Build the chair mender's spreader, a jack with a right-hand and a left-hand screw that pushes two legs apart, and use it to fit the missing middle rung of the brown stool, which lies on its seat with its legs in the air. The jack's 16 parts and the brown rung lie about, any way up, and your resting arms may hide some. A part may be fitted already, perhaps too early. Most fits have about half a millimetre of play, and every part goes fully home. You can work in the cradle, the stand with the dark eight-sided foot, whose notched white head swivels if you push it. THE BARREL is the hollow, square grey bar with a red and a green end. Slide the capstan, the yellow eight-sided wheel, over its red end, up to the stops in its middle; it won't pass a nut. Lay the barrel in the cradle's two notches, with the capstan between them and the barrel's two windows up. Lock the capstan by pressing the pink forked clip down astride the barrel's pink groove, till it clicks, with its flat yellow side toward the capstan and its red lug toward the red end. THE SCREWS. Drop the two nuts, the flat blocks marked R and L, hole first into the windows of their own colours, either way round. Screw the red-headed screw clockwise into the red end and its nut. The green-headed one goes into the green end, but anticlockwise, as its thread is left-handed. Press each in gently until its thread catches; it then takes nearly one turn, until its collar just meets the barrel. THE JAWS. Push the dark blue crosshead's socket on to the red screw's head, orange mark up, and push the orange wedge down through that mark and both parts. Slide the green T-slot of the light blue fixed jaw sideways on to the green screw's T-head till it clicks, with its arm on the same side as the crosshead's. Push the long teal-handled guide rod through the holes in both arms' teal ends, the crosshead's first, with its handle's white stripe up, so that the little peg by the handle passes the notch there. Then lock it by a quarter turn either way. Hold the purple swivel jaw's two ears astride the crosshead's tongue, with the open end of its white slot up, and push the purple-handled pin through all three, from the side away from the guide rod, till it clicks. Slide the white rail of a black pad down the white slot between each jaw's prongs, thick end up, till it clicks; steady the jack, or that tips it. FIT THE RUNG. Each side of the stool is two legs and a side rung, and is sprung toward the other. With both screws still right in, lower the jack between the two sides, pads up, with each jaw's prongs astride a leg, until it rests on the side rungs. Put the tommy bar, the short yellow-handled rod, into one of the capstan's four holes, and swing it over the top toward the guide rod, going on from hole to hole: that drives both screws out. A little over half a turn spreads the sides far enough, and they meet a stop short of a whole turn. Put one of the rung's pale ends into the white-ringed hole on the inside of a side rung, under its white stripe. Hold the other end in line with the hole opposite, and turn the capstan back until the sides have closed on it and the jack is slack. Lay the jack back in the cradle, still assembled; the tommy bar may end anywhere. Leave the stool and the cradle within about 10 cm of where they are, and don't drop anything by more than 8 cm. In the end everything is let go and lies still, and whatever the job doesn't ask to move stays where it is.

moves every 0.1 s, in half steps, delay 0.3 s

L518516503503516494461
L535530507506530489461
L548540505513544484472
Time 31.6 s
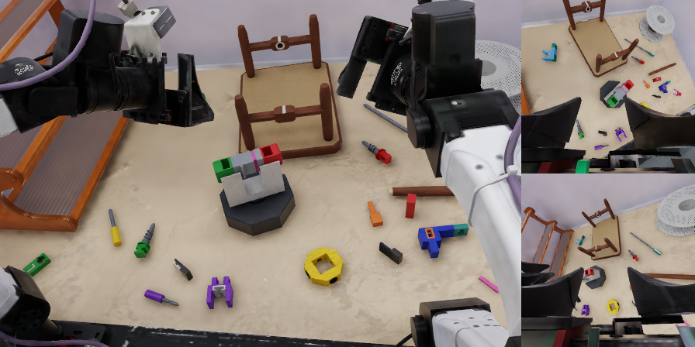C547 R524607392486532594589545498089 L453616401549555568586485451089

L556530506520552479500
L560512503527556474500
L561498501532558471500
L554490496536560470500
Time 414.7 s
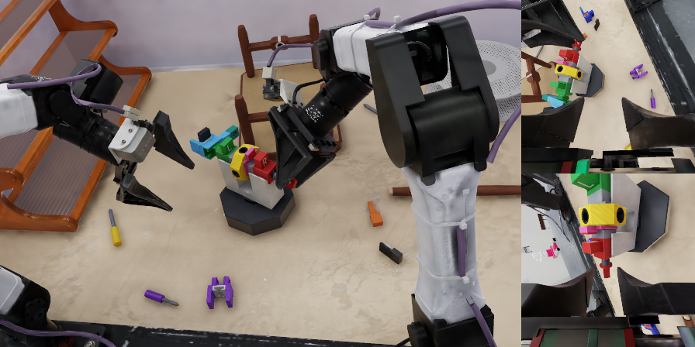C547 R486646382426564482546569556046 L447638379580555476458523412077

R499480540604518485500
R503490549604520485500
R507498552603520484500
R505490552602516486500
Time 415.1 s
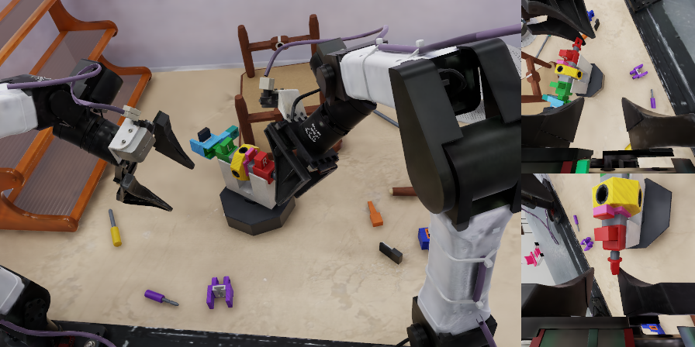C547 R486646376428570502552551569046 L447638379580555476458523412077

R505482552604512489500
R503476547604508489500
R502472543606502489500
R501466541608498489500
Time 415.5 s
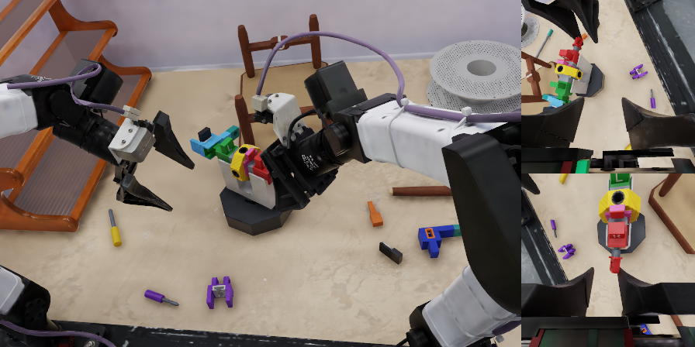C547 R486648377434566534557515581047 L447638379580555476458523412077

R499462536608490489500
R499456530608486489500
R497452526606480487500
R498446524608478487500
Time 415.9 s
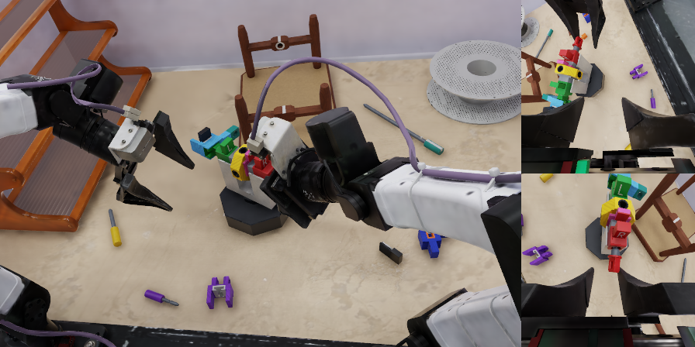C547 R487650379437551558555477580047 L447638379580555476458523412077

R494446519583482493500
R493442515561488499500
R492438509542492504500
R495446507531496506500
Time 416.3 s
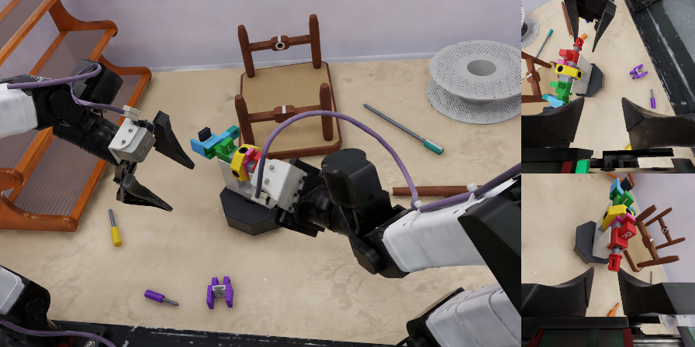C547 R488652381434531568544442569047 L447638379580555476458523412077

R503462507524502504500
R507472505518504503500
R507478505514506503500
R507482505510506502500
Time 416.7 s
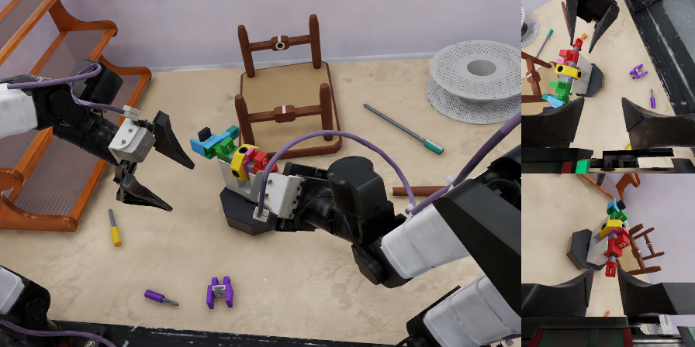C547 R486648382429521567539432562047 L447638379580555476458523412077

R505484505508504503500
R506490503
R504494503
R504498503
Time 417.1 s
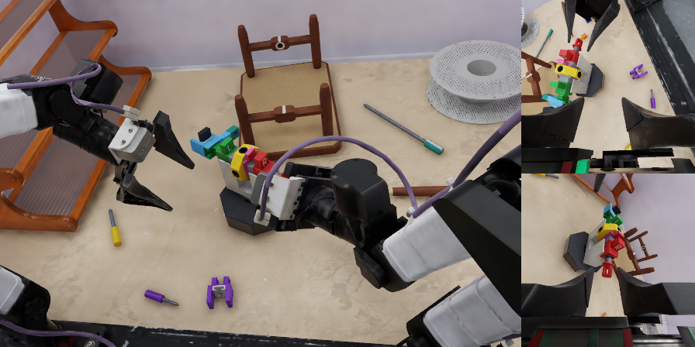C547 R486645382429517568539429558047 L447638379580555476458523412077

hold
hold
hold
R500502502
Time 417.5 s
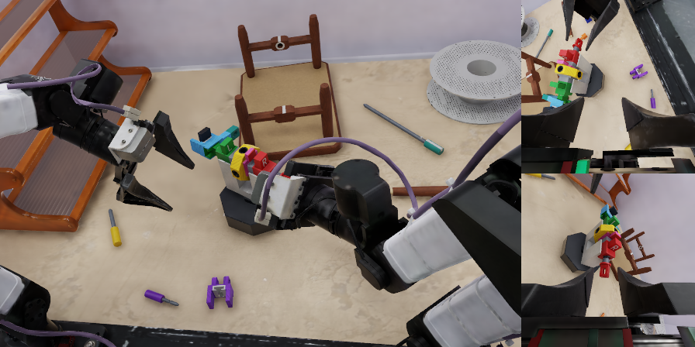C547 R486644382430515569541428556047 L447638379580555476458523412077

R501504504
R502504502498500500460
R502504500498500500460
R500506500498500500465
R500506500498500500485
R500506500498500500485
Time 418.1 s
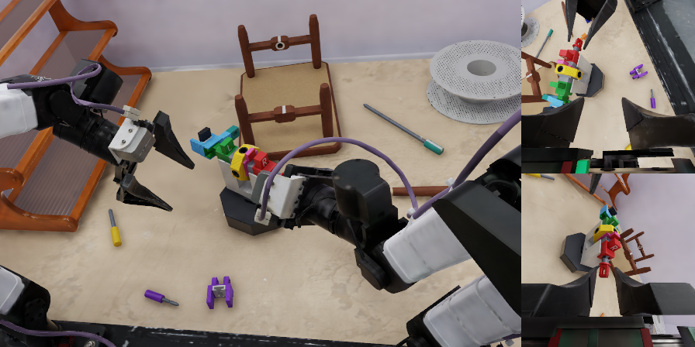C547 R486644382430514570541428556026 L447638379580555476458523412077

R500506500498500500485
R502506498484500509490
R505506497472500519490
R505504497460500529490
R503504496453498534490
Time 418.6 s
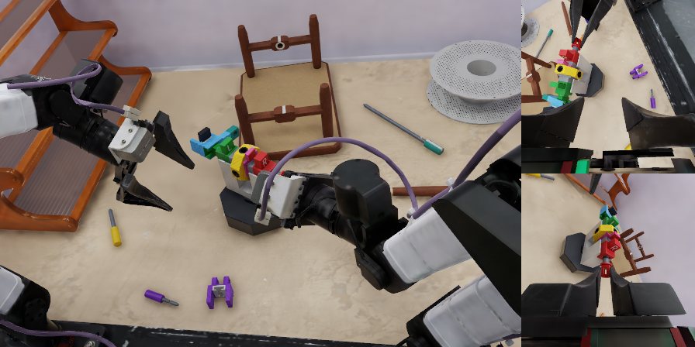C547 R486644382430514570541428556017 L447638379580555476458523412077

R498504498449498535490
R498504500446498537490
R498504500446498537490
R498504498444498537490
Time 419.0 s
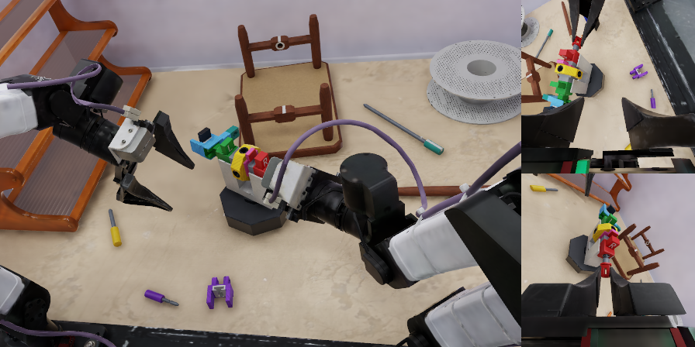C547 R487644382428515568549442565017 L447638379580555476458523412077

R498504498444498537490
R496504497444498539490
R496504497444498539490
R494504499446498539490
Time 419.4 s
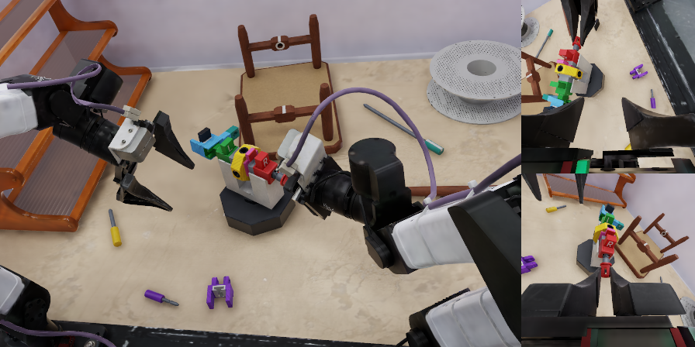C547 R488644382425517564557467575017 L447638379580555476458523412077

R494504499446498539490
R494504499446498539490
R494504499446496539490
R494504497444496539490
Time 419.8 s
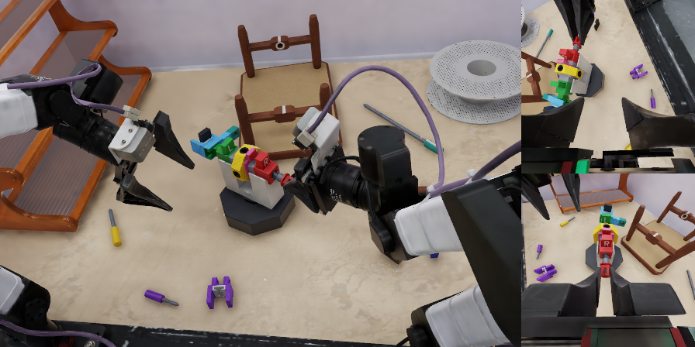C547 R488644382422517560560495580017 L447638379580555476458523412077

R494504497444496539490
R496504497444496539490
R496504497444496539490
R496504497444496539490
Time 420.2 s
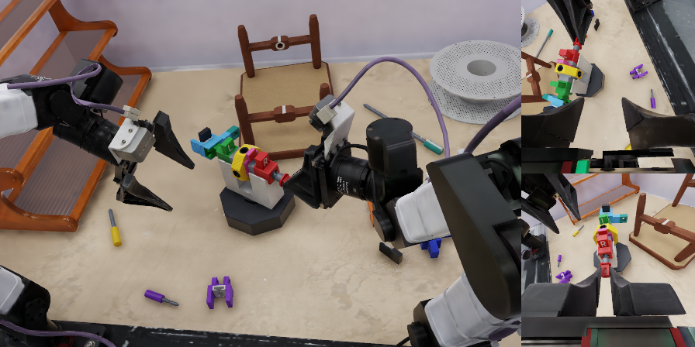C547 R488644383419516556558523578017 L447638379580555476458523412077

R494502497444498539490
R492502499444498539490
R492502501444498539490
R491502502446496539490
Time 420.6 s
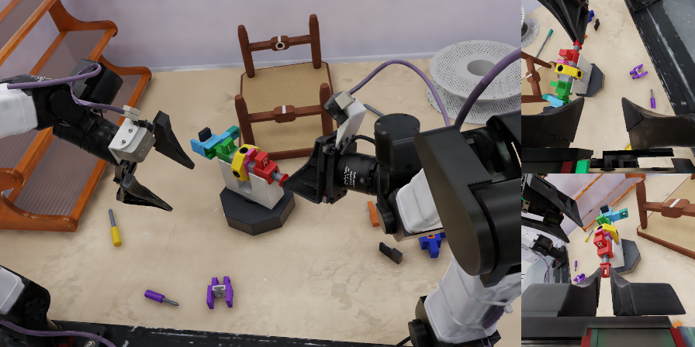C547 R488644383416514553552550570016 L447638379580555476458523412077

R494502501444496539490
R494502499444496539490
R494504499442496538490
R494504499442496540490
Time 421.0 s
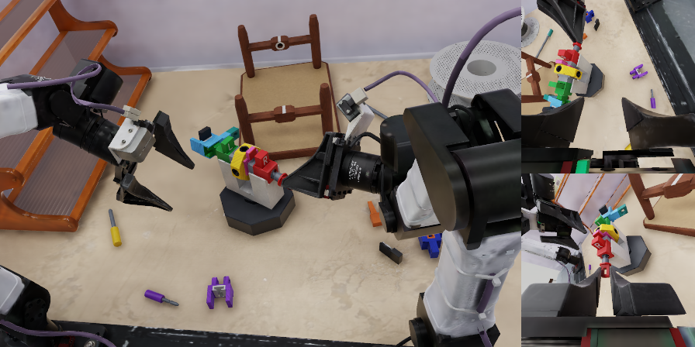C547 R488644384414509550541572557016 L447638379580555476458523412077

R494502499440496540490
R496502499440498540490
R496502499442498538490
R496500501441496532490
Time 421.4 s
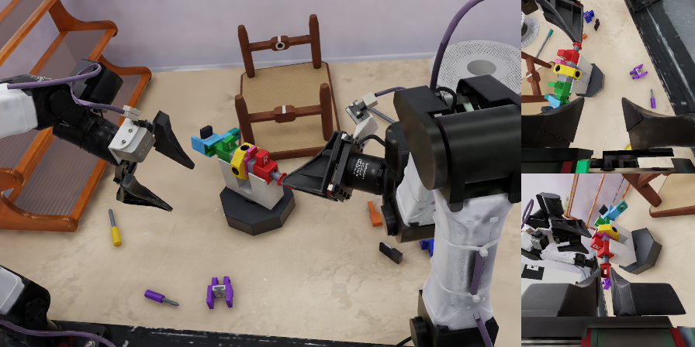C547 R488645384412505548526588539017 L447638379580555476458523412077

R496500501455496522490
R496500501469496515490
R498500502480496509490
R497500504489496506490
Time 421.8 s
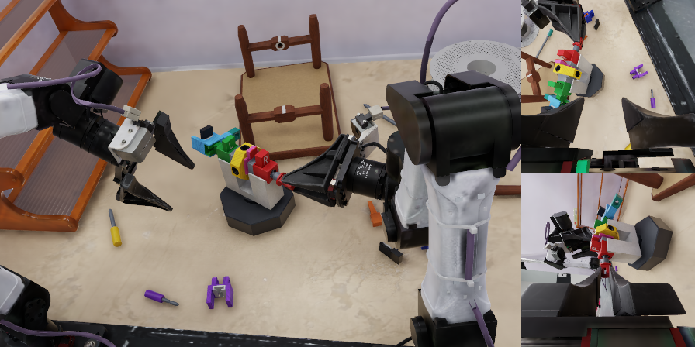C547 R488645384412502548511598517016 L447638379580555476458523412077

R493500505491496504490
R500500500500500500490
R500500500500500500490
hold
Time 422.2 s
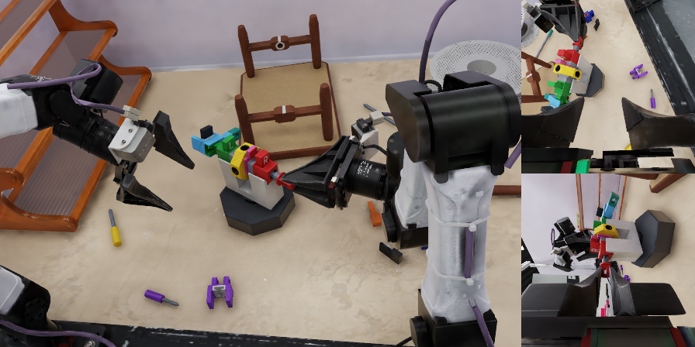C547 R488645384412503547507599508016 L447638379580555476458523412077

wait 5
R500500498502500498531
R500500498502500498531
R500500498502500500528
hold
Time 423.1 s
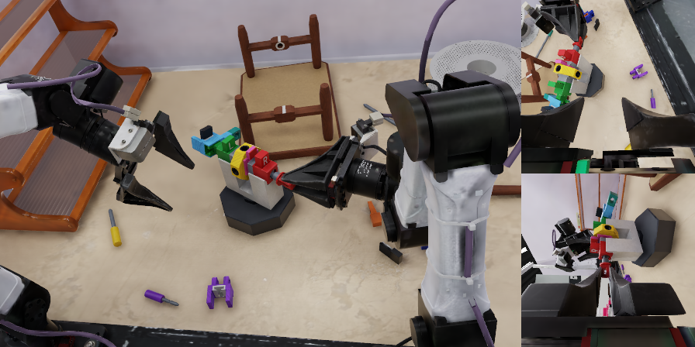C547 R488645384412503547506600506017 L447638379580555476458523412077

hold
hold
hold
R498500500499498504500
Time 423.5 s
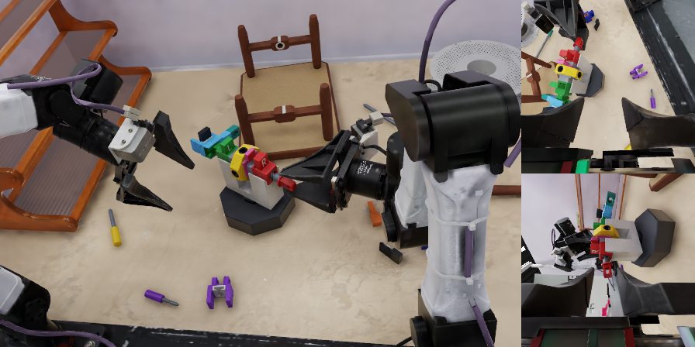C547 R488645384412503547507599507046 L447638379580555476458523412077

R498500500498498500500
hold
hold
hold
